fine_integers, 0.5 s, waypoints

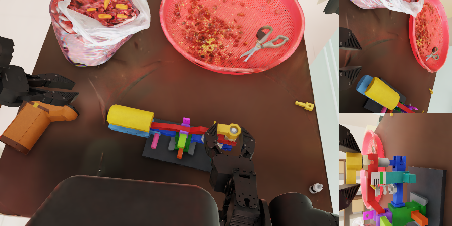R 359 -165 178, 87 -5 -48, 7 100 1, 57. L 438 249 178, 37 -65 -67, -87 -50 0, 30. Camera 73 -45 819, 45 4 -89, 9 -100 0
35917,-16505,17791,719,20730,-337,5713,43835,24910,17846,22035,-12724,9832,3045

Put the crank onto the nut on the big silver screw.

40425,-19246,21651,1886,21164,-191,6705,43852,24905,17904,22027,-12735,9835,3085
